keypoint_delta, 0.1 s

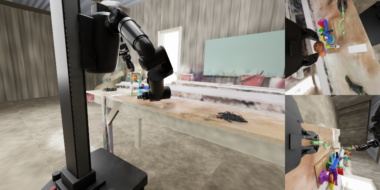R -21 230 1144, -46 26 85, 88 -1 48, 16. L -99 23 1428, 37 91 20, -46 -1 89, 54. Camera 258, 0 18 98, 100 0 0

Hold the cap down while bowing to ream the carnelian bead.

R503507509514499508486499493 L500500500507500486493500513
